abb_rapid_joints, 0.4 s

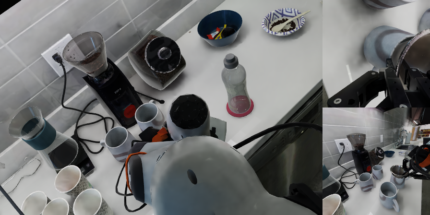R joints 29 -12 7 -157 24 170 59, 412 276 107, 32 31 -89, 63 63 45, 15. Camera -1 -1 846, 54 39 -75, 23 -92 -31
MoveAbsJ [29.3,-12.0,6.7,-156.7,24.1,170.1,59.2], vmax, fine, tool0;
g_MoveTo 14.8;

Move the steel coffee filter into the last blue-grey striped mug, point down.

MoveAbsJ [24.3,-22.1,9.5,-153.5,17.6,156.6,65.6], vmax, fine, tool0;
g_MoveTo 0.0;
